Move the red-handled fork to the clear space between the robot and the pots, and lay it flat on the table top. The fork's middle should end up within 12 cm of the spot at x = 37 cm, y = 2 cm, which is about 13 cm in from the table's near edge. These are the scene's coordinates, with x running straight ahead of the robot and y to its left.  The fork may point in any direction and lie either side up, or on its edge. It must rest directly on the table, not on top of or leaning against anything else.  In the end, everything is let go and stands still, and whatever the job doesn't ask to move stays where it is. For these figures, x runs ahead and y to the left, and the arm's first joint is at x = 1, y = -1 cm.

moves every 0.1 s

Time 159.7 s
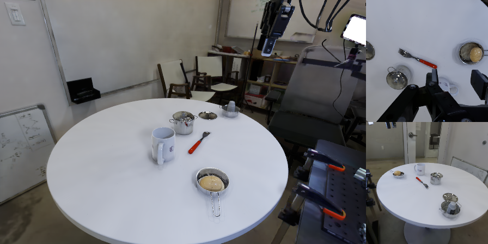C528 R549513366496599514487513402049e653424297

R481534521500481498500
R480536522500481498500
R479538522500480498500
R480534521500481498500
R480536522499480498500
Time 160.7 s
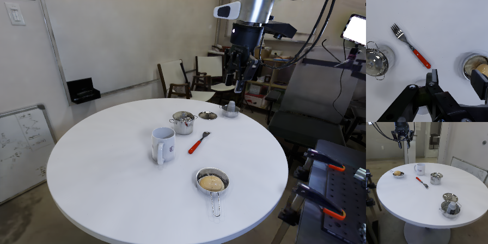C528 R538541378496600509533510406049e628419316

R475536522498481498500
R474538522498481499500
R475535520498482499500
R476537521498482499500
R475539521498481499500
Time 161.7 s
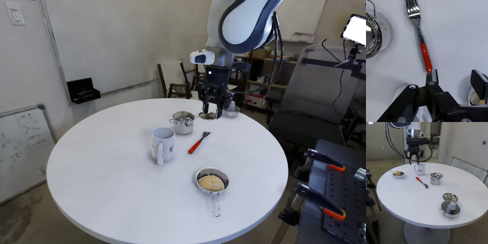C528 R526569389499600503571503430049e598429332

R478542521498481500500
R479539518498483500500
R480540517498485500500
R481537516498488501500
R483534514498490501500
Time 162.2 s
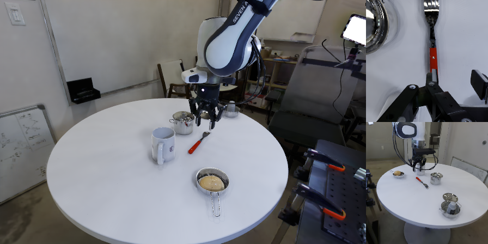C528 R523583393502600501583499445049e587437339

R484529512499492502500
R486522511499493502500
R488517508499496502500
R489513507499497502500
R490511506
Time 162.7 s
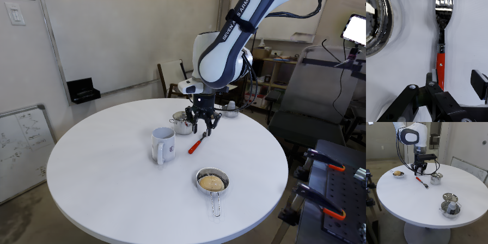C528 R521591395502600500586498450049e582443343

R491510506
R492510506
R492510506
R492510505
R492507505
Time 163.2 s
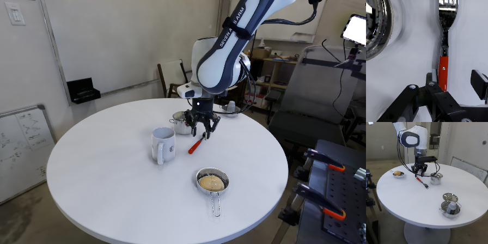C528 R520595395502600500587498450049e580445345

R493504505
R493501505
R493500504
R493499504
R493499504
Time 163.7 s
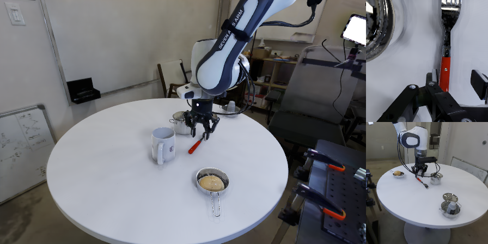C528 R519596396502600500587499451049e580446346

R495500503
R497500502
hold
hold
hold
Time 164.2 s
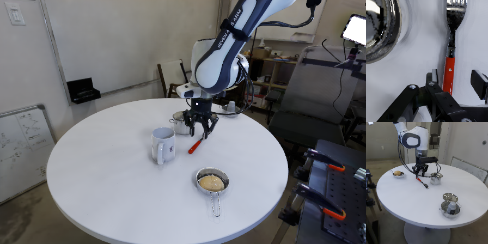C528 R518596397500600500587500451049e580447346

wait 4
R499502499
R498505497
R498505497
R497507497
R497508497
R497508498
R497509498
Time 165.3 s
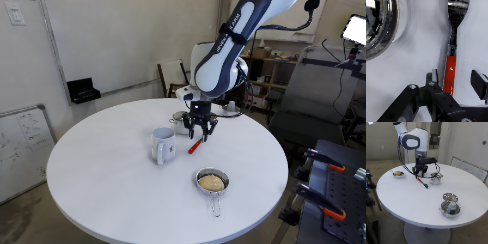C528 R518598395500600499587500451049e579448347

R497509498
R498508498
R498509499
R498509499
R498508499
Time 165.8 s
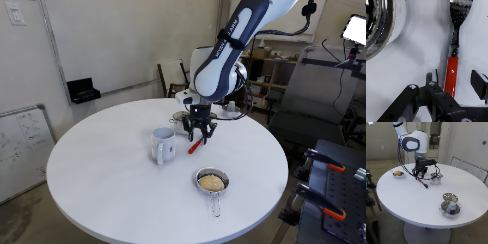C528 R518601395500600499587500452049e578450348

R498509499
R498509500
R498508500
R498506500
R498505500
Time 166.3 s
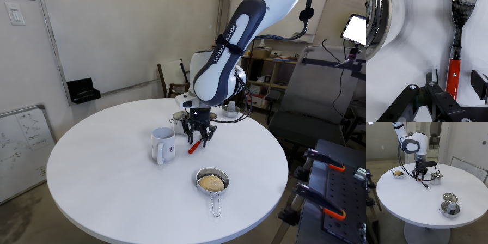C528 R518604395500600499588500452049e576452349

R498503500
R499502500
R499501500
hold
hold
R499500499500501500460
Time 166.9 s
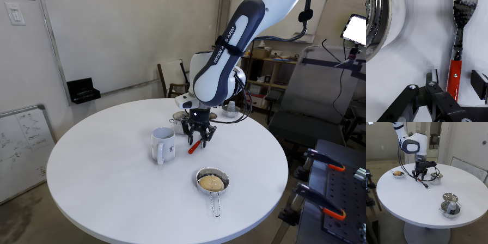C528 R517604395500600500588500452048e576452349

R499500499500501500460
R499500499500501500460
R499500500500501500464
R500500499500501500474
R501500499500501500484
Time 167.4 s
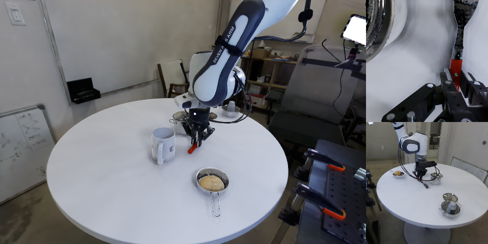C528 R517604395500600500587500451016e576452349

R501500499500501500485
R501500499500500500485
R502494499500500500485
R502488499
R505475495
R509463492
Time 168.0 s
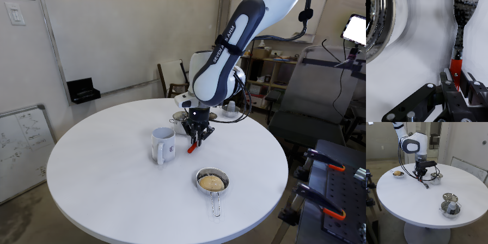C528 R516603395499600500587501451016e577451348

R515456486
R522454481
R523463481
R520474484499499497490
R516483488499499497490
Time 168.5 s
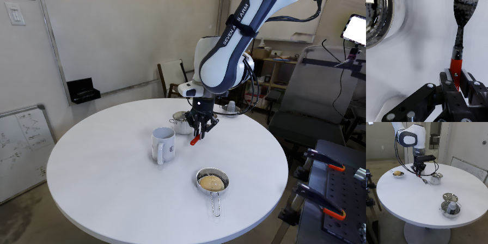C528 R519593393497600500587503450016e582444345

R513489491499499497490
R511491492499499497490
R510491493500499497490
R508491495
R506492497
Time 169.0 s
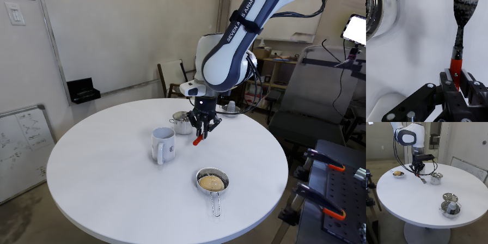C528 R521592391499600499587501450015e583442344

R504495499
R503498502
R502501503
R500502503
R499502502
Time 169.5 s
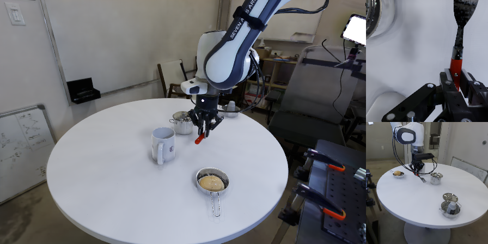C528 R522590390500600500587500451015e585440342

R498502501
R498502501
R498502501
R498502501
R498502501
R498502501
R498502501
R498502501
R498502501
R498502502
R498501502
R498501502
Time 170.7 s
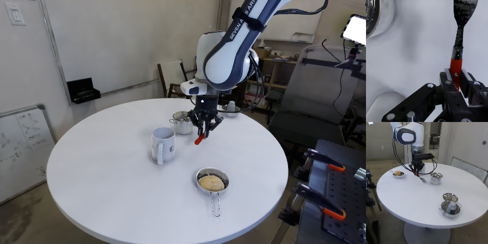C528 R522591390500600500587500451015e584441342

hold
hold
R509498491500498500490
R519496482500495500490
R530496472500493500490
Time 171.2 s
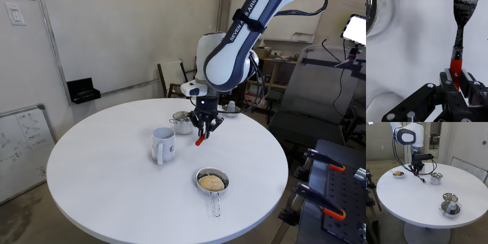C528 R523592389501600500588499452015e584440342

R538494465500491501490
R541492460500490502490
R543492458500489503490
R543493458500488503490
R543494459500488503490
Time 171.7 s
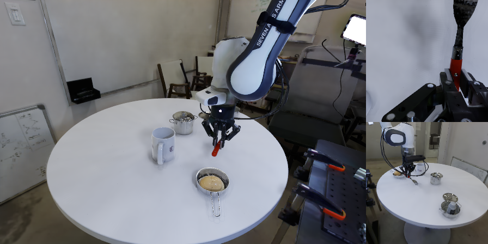C528 R536593377502600500592498461015e588436339

R543499460500488503490
R542503462500488503490
R539505465500489503490
R530503474500491503490
R524504480500493503490
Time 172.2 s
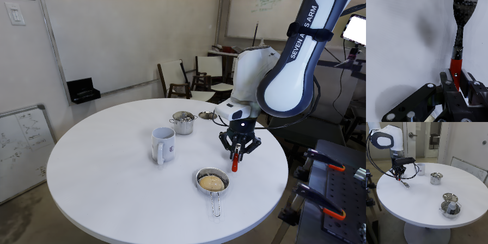C528 R548598365502600499595497470015e590434337

R519504485501494503490
R516506487501495503490
R515507488501496502490
R513508490500496502490
R511507492500497502490
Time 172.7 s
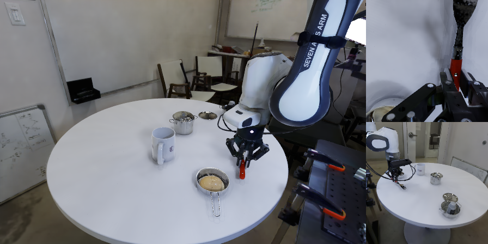C528 R552601361502600499596498473015e589435338

R509506494501497502490
R507506495501497502490
R507507495501497502490
R507506496501497502490
R506504497501497502490
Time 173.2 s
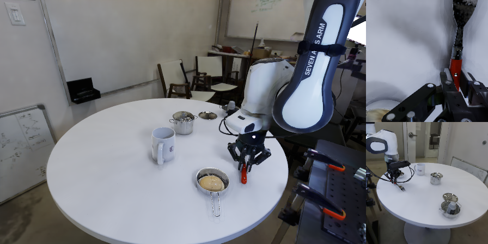C528 R554604360501600499596499473015e587437339

R506501498
R505499499
R504498499
R505498499
R505498499
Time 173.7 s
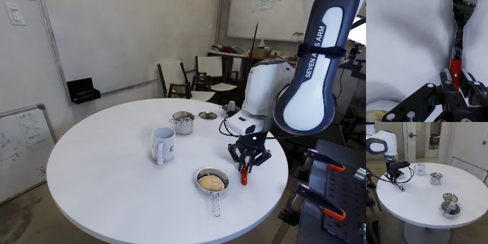C528 R554604359501600500596499474015e587438340

R505498499
R504498499
R502498500
R501498500
R500498500
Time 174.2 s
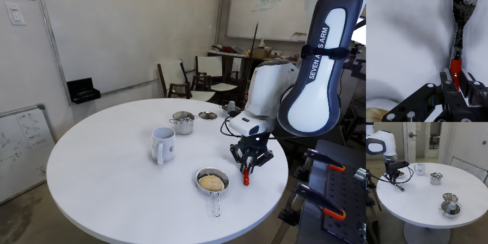C528 R555604359500600500597500476015e587438340

R500498500
R500498500
R500498500
R500498500
R500498500
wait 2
R500499500499501499540
R500499500499501499540
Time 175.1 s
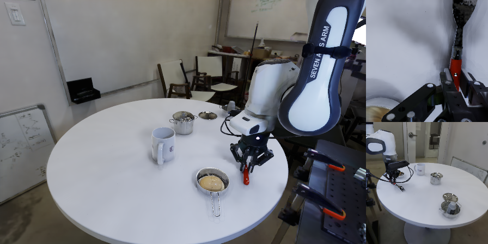C528 R555604359499600500597501476020e587437339

R500498500499501499540
R501497500499501499540
R501492499499501499540
R501487499499501499540
R502471499499501499535
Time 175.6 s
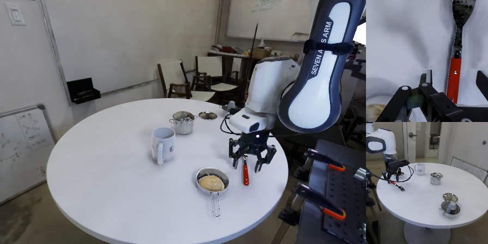C528 R555602360499600500597501476066e590435338

R502457499499501499527
R502445498499501500517
R502438498500501500508
R503439498
R504443497
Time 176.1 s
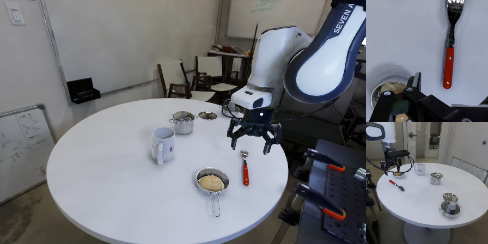C528 R554584360500600501597500476088e605425328

R504461497
R504477497
R504491497
R503499497
R501502498
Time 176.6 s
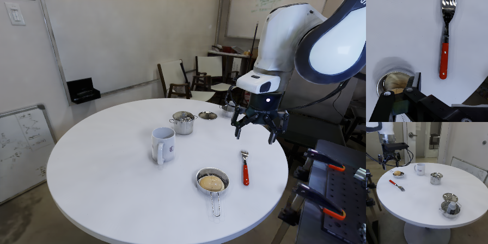C528 R555576359500600501597501475088e615421321

hold
hold
hold
hold
R498500501
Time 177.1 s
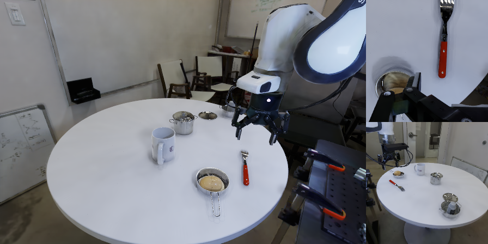C528 R555576359500600500597500475088e615421321

R498500501
R498500502
R498500502
R499501501
hold
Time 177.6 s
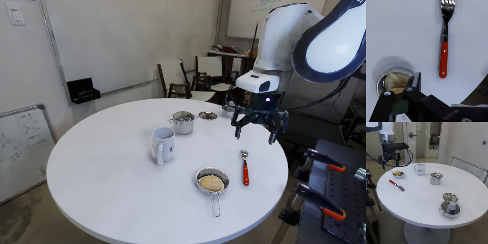C528 R555576359500600500597500475088e615421321

hold
hold
hold
hold
hold
hold
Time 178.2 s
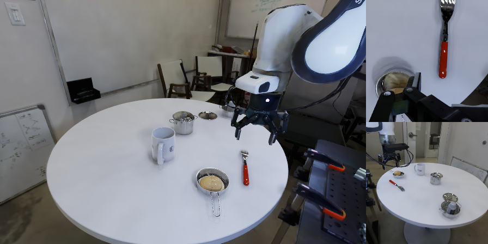C528 R555576359500600500597500475088e614421322

hold
hold
hold
hold
hold
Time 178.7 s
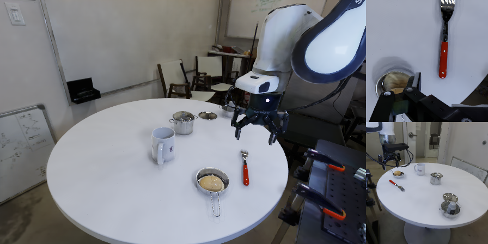C528 R555576359500600500597500475088e614421322

hold
hold
hold
hold
hold
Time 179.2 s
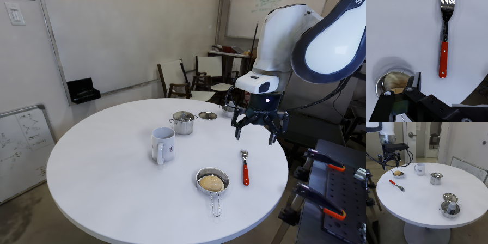C528 R555576359500600500597500475088e614421322

done
